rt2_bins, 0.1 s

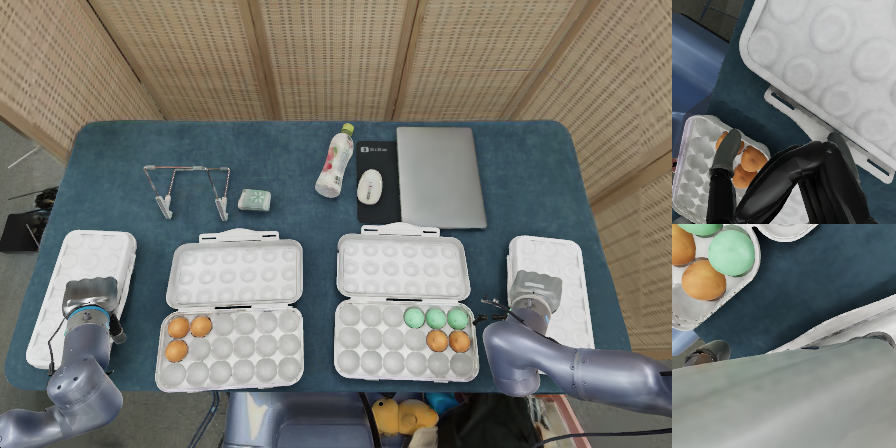R 330 -400 97, -25 2 -97, 76 -62 -21, 92, tips 3 71 140, 1 152 148, -17 76 98, -26 86 79, -42 85 69. L 317 423 94, -17 -15 -97, 84 49 -23, 92, tips 19 72 139, 31 154 148, 33 79 88, 40 87 67, 56 85 58. Camera 225 -19 858, 36 -1 -93, 0 -100 1

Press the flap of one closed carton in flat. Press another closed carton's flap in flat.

0 129 131 125 129 131 129 6 128 128 128 128 128 128 128 128 128 128 128 128 128 128 128 129 125 125 129 131 126 0 128 128 128 128 128 128 128 128 128 128 128 128 128 128 128
